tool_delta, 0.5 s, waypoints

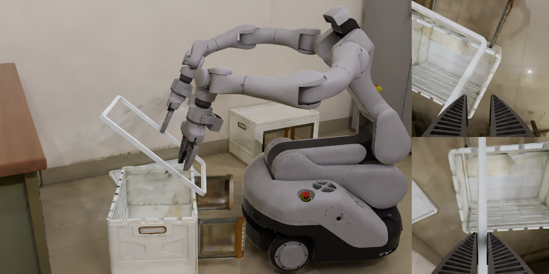R -191 622 1810, -42 91 -3, 0 -3 -100, 16. L -80 623 1425, -29 95 9, 42 21 -88, 40. Base. Camera 1133, 0 34 94, 100 0 0

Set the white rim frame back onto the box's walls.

R490500495501497495485 L471454500496488525501 B500500500
